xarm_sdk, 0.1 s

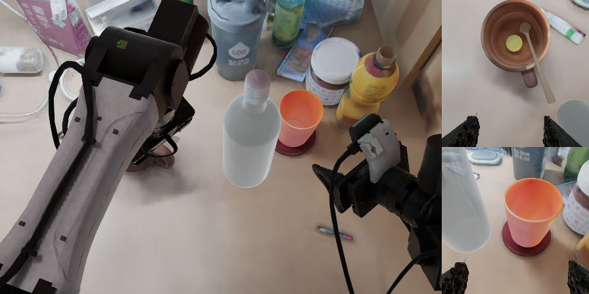R 325 -182 120, 73 46 -51, 53 -85 -1, 78. L 362 97 193, 21 16 -96, 58 -81 -1, 49. Camera 60 30 828, 39 -5 -92, -12 -99 0
right.set_servo_cartesian([325.0, -181.8, 120.1, -179.0, -59.3, 31.1])
right.set_gripper_position(707)
left.set_servo_cartesian([361.7, 97.4, 192.8, -179.2, -15.2, 35.4])
left.set_gripper_position(442)

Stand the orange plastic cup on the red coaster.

right.set_servo_cartesian([323.3, -181.1, 119.2, -178.7, -59.2, 31.1])
left.set_servo_cartesian([361.6, 97.5, 192.9, -179.2, -15.3, 35.5])
left.set_gripper_position(453)
